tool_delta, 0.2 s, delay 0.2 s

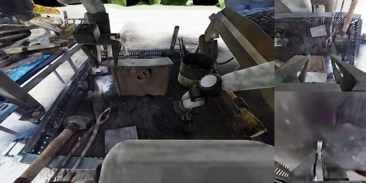R 240 472 270, 19 98 11, -98 18 13, 11. L -105 175 288, 0 96 -27, -100 0 1, 60. Base. Camera 977, -1 73 68, 100 1 0

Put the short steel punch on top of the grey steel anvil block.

R482507415495500502489 L500500500500500500499 B500500500
